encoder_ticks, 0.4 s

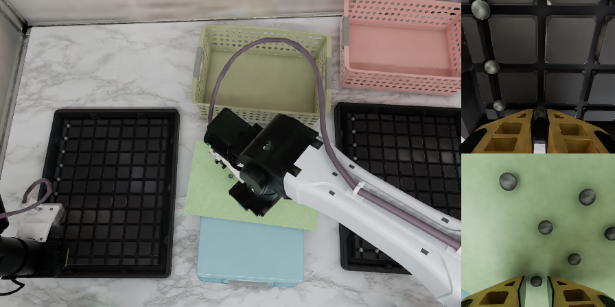R joints 49 116 99 -73 0 3, 260 -19 101, -1 0 -100, 69 -72 -1, 18. L joints 28 74 37 -53 -1 28, 159 386 33, 0 0 -100, -3 -100 0, 7. Camera 145 32 694, 32 0 -95, -3 -100 -1
2601,3368,3171,1215,2045,2087,18,2367,2886,2467,1445,2039,2370,7

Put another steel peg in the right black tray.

2601,3368,3171,1215,2045,2087,5,2367,2886,2467,1445,2038,2370,18
